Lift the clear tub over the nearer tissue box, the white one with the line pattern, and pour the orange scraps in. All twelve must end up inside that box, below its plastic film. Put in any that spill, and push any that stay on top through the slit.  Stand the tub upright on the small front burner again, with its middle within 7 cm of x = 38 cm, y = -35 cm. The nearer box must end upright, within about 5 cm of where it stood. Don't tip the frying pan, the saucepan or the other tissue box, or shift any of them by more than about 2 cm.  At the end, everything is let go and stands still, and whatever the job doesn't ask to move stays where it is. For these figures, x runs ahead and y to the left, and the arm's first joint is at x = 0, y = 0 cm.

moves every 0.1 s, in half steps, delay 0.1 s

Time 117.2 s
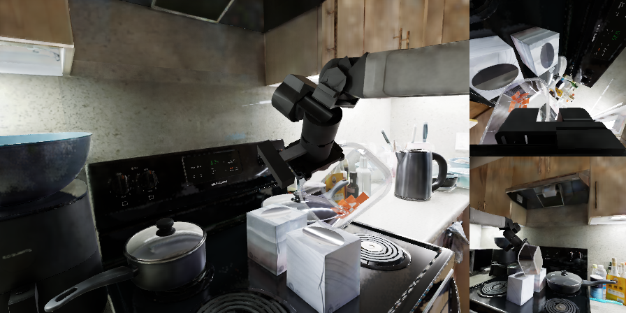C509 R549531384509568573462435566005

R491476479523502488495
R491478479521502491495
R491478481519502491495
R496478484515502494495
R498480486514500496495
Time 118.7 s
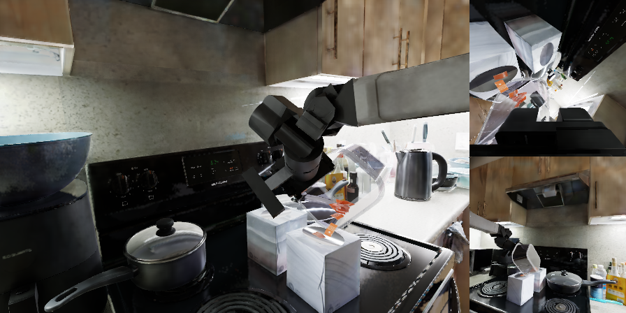C509 R543530379520550584449432553005

R498482484510500498495
R498482484510500497495
R498482484510500497495
R498482486510498497495
R500482486512500496495
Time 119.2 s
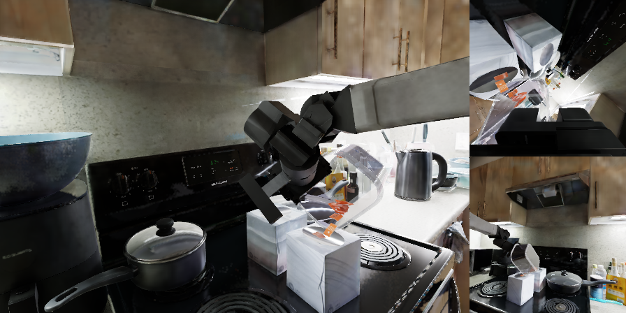C509 R541530378522547586447432550005

R500482486512500496495
R500480486510500497495
R500478484510500498495
R497472480512500496495
R492466477515500492495
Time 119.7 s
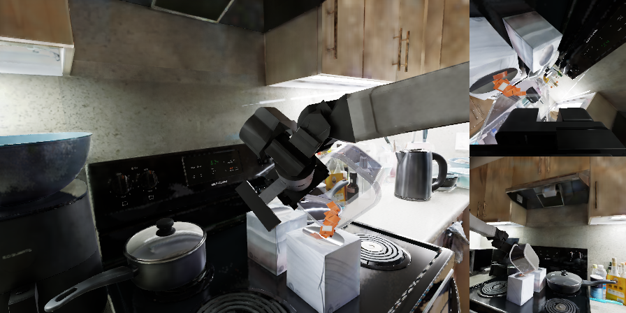C509 R540530376523542588444432548005

R490462475517500489495
R492458477517502489495
R502462484515504492495
R508468489511504494495
R511474492508504497495
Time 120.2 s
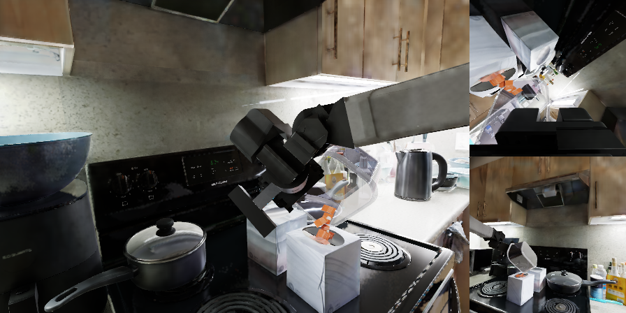C509 R536528373523537590439433543005

R511478492506504497495
R511480492506502499495
R511480492
R509482493
R509482493
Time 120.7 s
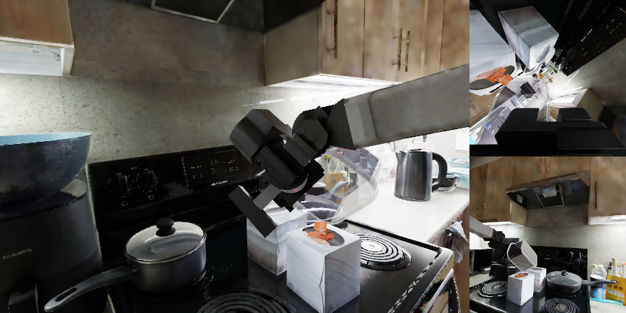C509 R537527373525534591438433542005

R507480493
R505486495
R502494498
hold
R498508500
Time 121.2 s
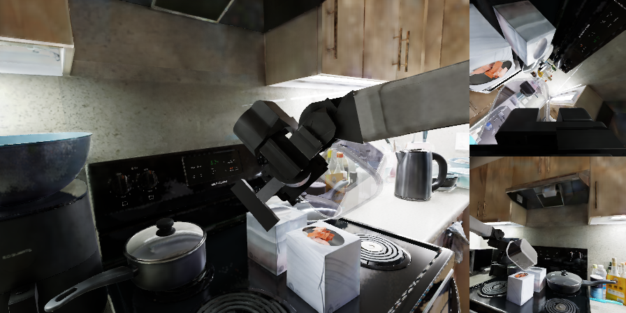C509 R538524372525532591440431541005

R496508501
R496506501
R496506503
R498506502
R498504502
R498504502
R498504502
R505494505497502505495
R511482508495504509495
R531476518493508523495
R547472527492510538495
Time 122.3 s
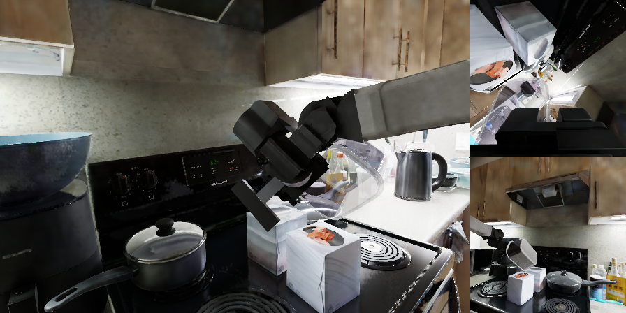C509 R538523372525533591441431541005

R566484536489514546495
R574492537485516551495
R574494533486514555495
R569490528489512558495
R566492524489512560495
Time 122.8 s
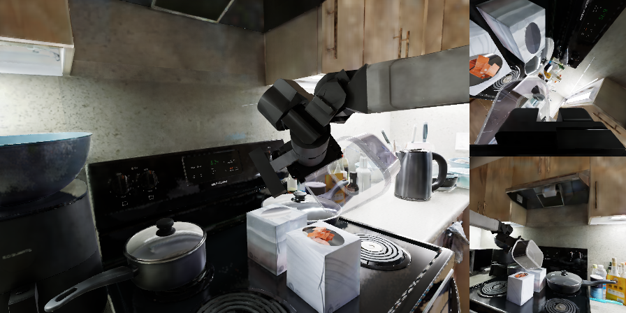C509 R549522380525543587461423550005

R564490523489512562495
R560492521492514564495
R558494520492514564495
R551500517492512564495
R547504515492512564495
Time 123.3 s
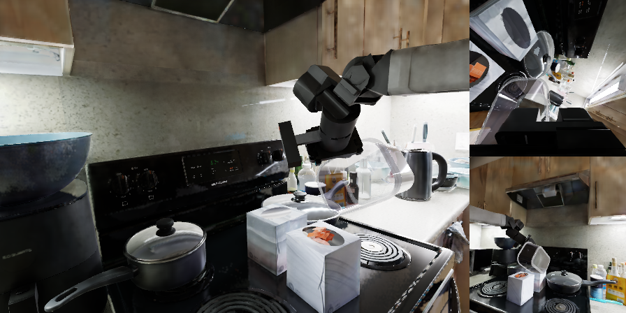C509 R565525387518557580496419559005

R543506514492512566495
R539506514494514566495
R535508515496514565495
R530510514496514565495
R526514514496514567495
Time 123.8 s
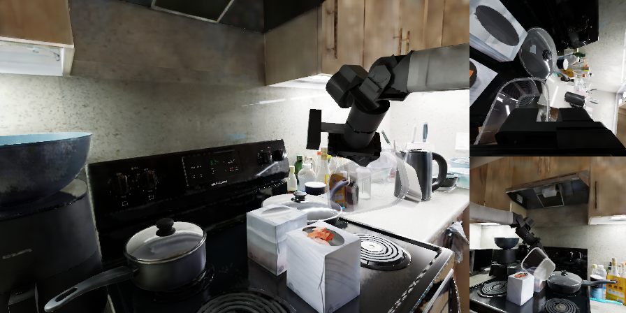C509 R576532391509567574526427563005

R525520516496514567495
R523526519498514567495
R520534523498514567495
R518540524498512567495
R516538528498512567495
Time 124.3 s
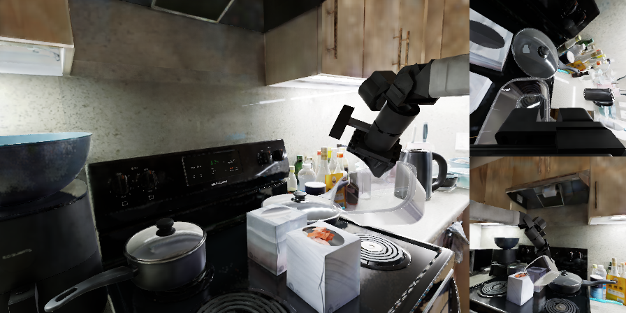C509 R587541394495572569559446561005

R515540532498512567495
R514544536498514567495
R515556542496512567495
R515570544494512566495
R517580544490512566495
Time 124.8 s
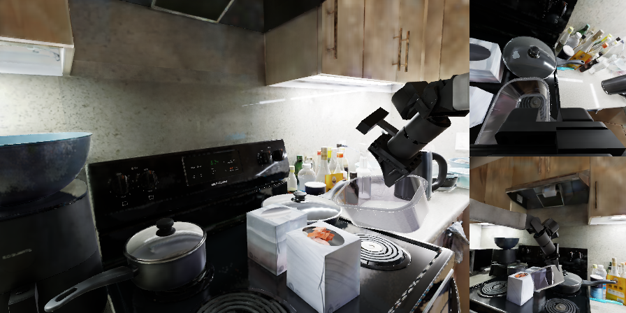C509 R596550398480569569580471553005

R519580544490512566495
R519576544492512566495
R521572543496512565495
R507554533498506553495
R501548530499504547495
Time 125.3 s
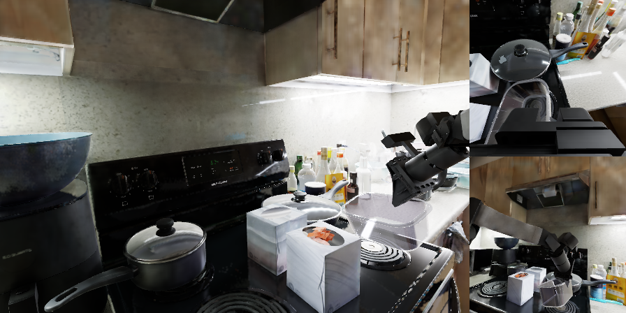C509 R605566404466566568590502543005

R496542529500502542495
R498542529500502540495
R501538520499502533495
R500538514496502529495
R496532511498502525495
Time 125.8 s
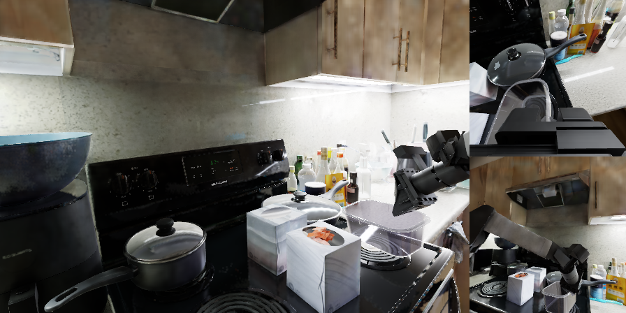C509 R607573408459560569590516540005

R494530511499500522495
R495530509497500521495
R497530507497500519495
R497532507497500519495
R497530505498500516495
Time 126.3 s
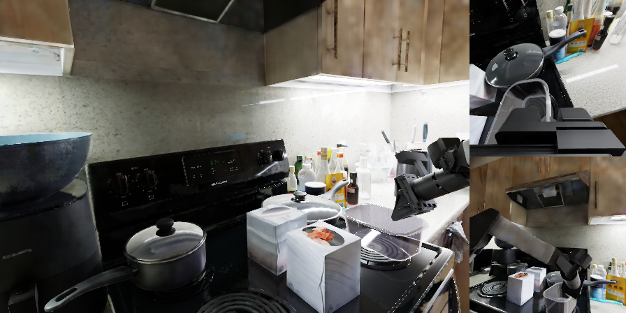C509 R607578409457558569590521539005

R494530503498500516495
R494526503496500517495
R494520503496500517495
R496516503496500515495
R496514501498500514495
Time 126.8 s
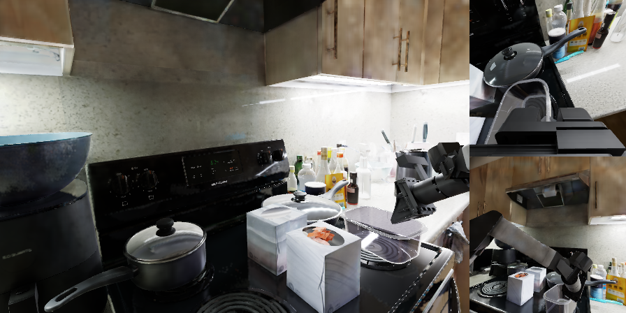C509 R607580410456557569590522539005

R496514501498500514495
R496514501496500515495
R498514498496498511495
R498510498497498509495
R496506499
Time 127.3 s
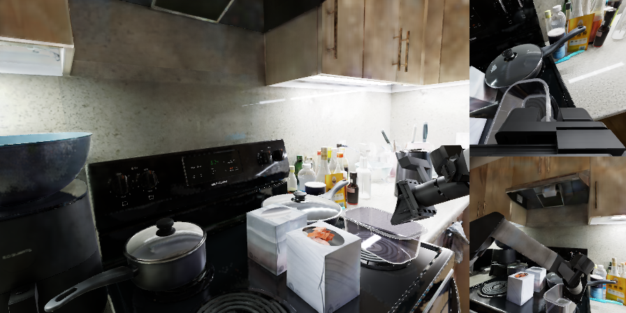C509 R607581410453555569588527538005

R496506499
R496506499
R498506498
R498506498
R498506498
R498506498
R500506498
R500504498
R500504498
R500504498
R502504498
R502504498
R502504498498500498537
R500504498498500498537
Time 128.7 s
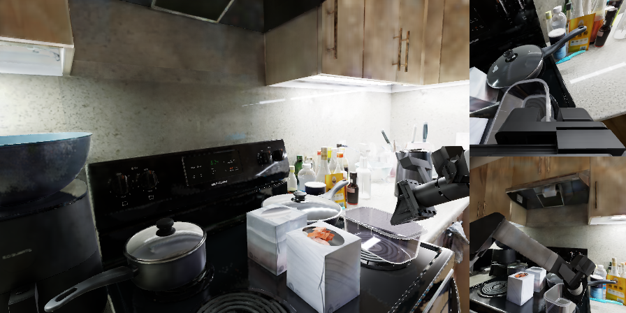C509 R607581410452554569588528539008

R502502498498502498532
R502490500502502498510
R503482504
R503482506
R503482506
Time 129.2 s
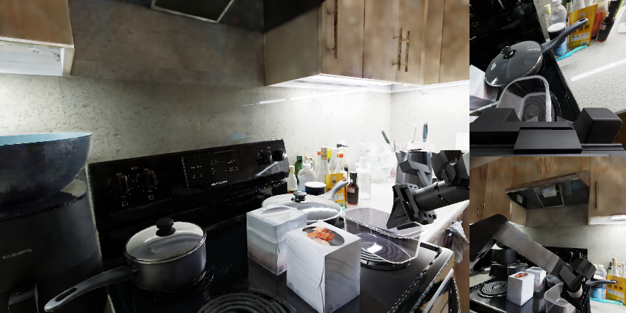C509 R607584409452556567588530538042

R503482506
R510468497
R515454490
R528422473
R541392461
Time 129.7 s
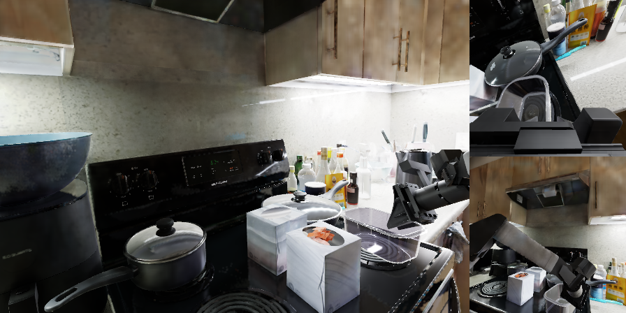C509 R607583408452557567588530537042

R517380441499496492500
R483382426496492486500
R441412420489490483500
R421448421483490482500
R416480426479490483500
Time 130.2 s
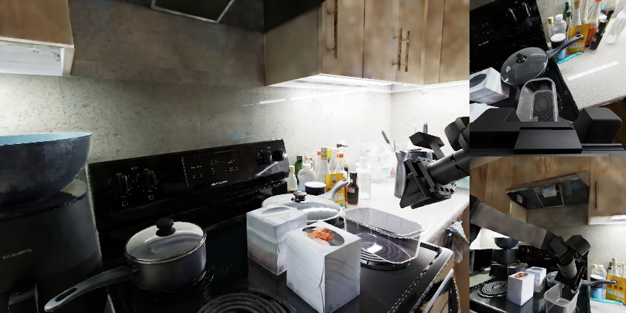C509 R609565400456559567590525537042

R449508441480496487500
R458518440478498487500
R456516438478500485500
R443506432477498481500
R451500445484498486500
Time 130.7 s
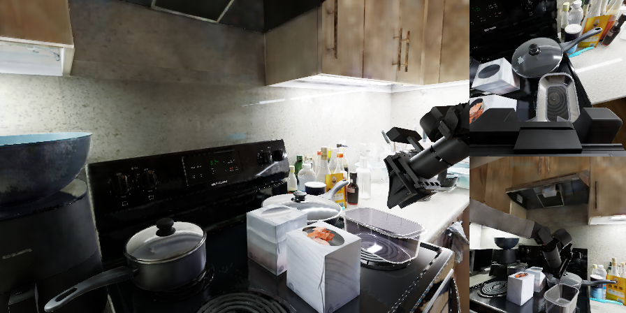C509 R594561390459569559589518541042

R449496443484498486500
R453498440482502487500
R445502433477504483500
R457500444482502489500
R455496444482502487500
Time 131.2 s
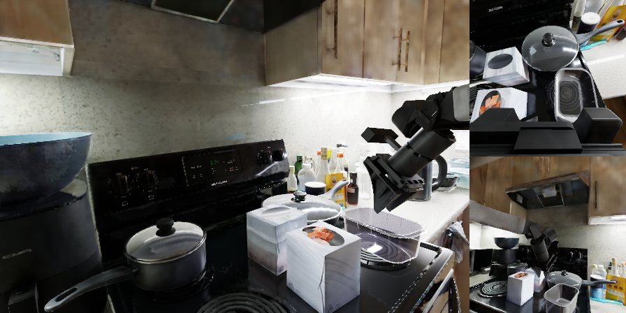C509 R581559382463578551589513545042

R455490444484504486500
R446484439483504482500
R457478456490502487500
R455470456492502489500
R457472456490504487500
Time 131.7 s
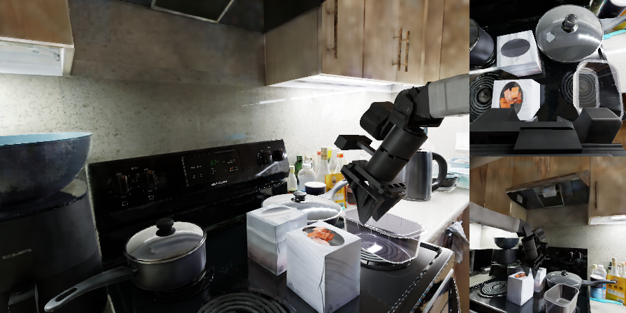C509 R569560372469586540587510548042

R450474449487504484500
R457478458490502487500
R461490459488504488500
R474502463486506488500
R475504467486506488500
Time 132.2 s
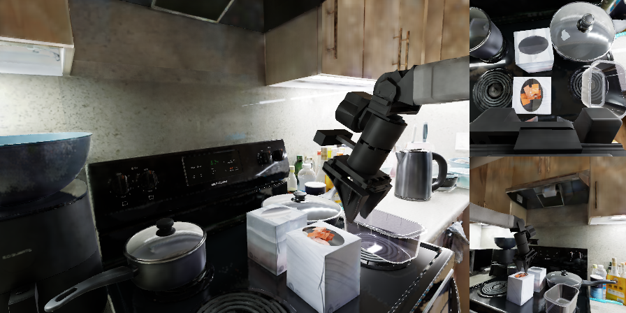C509 R559555364474589537587505549042

R471506472486504488500
R474510478486504490500
R483512484489504492500
R488512488489506492500
R488510488491504493500
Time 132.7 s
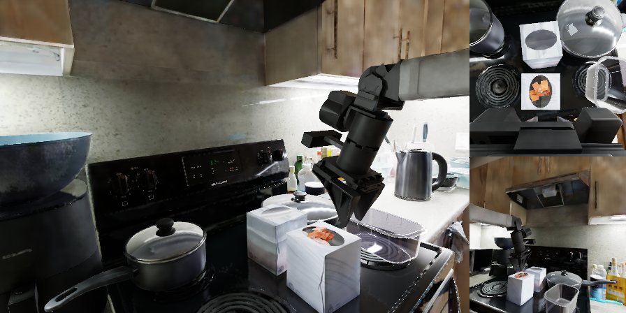C509 R554554360479592533587502549042

R484508490491504493500
R484510488491502495500
R484510490491502495500
R489510492493502495500
R493510495493504497500
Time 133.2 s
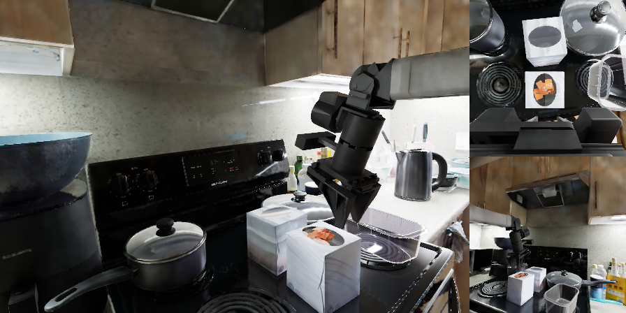C509 R552554358482593531587501549042

R496508499493504497500
R498508502496504499500
R496508503
R496510503
R496508503
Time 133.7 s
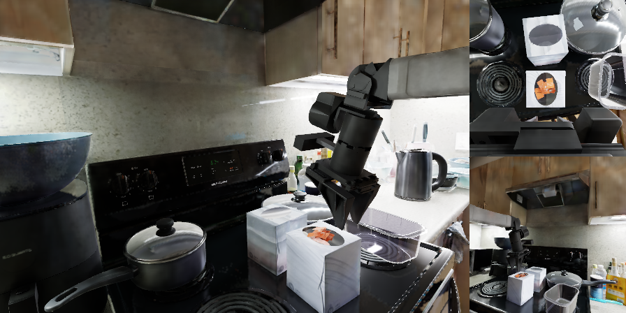C509 R551554357483594530587501549042

R498506502
hold
hold
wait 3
R490504512500498500481
R482510525500498500481
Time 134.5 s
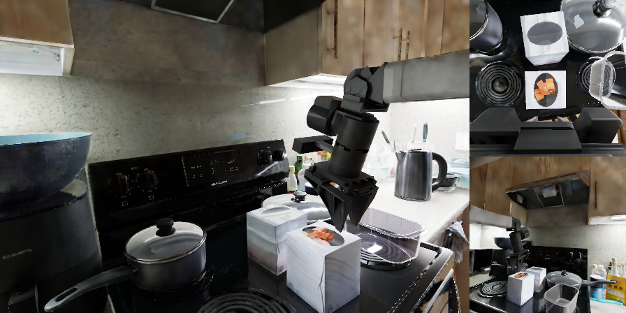C509 R551556357484594529588501548037

R470522541500498500492
R465534548498496498509
R471540537
R480540525
R488538512
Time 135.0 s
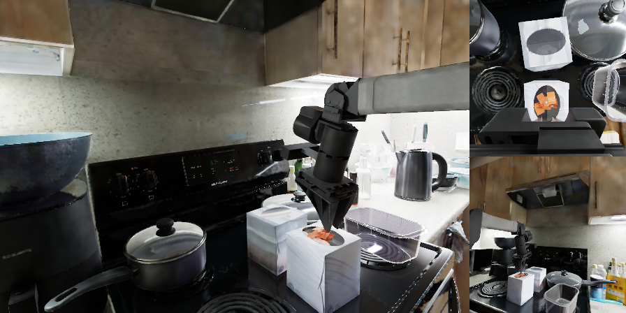C509 R546560364485595527588501548023

R490540512
R493552507
R493554505
R493546507505498503500
R492540511507498505500
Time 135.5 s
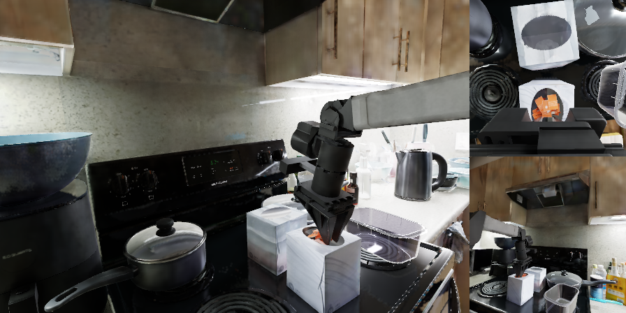C509 R546568364486596525588501548023

R492524511509498505500
R491512509509498505500
R491504509509498505500
R493502507507498505500
R495484505507498503500
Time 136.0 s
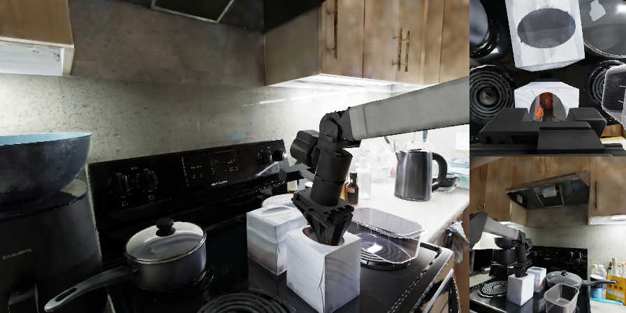C509 R546572365485595526588501548023

R496468503505498503500
R498442500505498503500
R500416498505498503500
R514414474
R530430445
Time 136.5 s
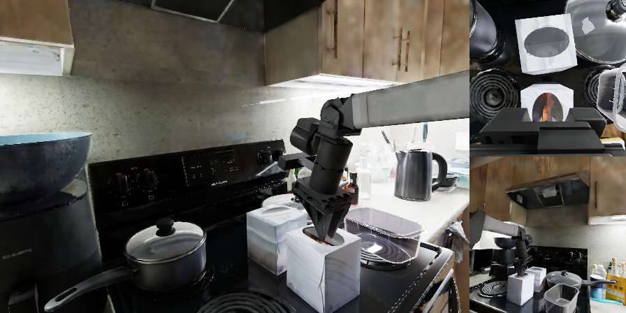C509 R544564367483594530588501548023

R536458434493498497500
R531468441493498497500
R523480454
R519492463495498497500
R519496463495498497500
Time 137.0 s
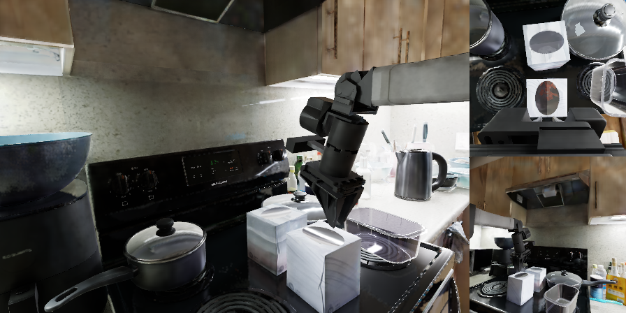C509 R548556361482594530587501548023

R517494467
R514488474
R511488480
R511492482
R509494482
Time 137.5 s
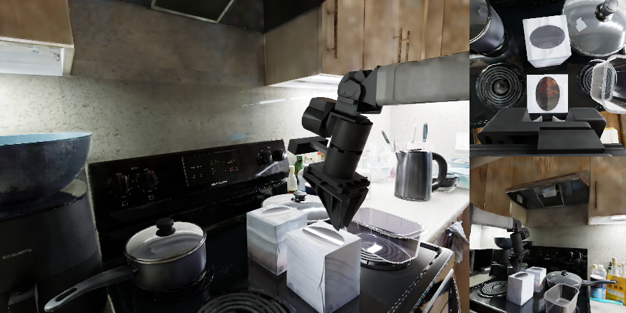C509 R549556359483594529587501549023

R509494482
R508492485
R506494489
R503498495
hold
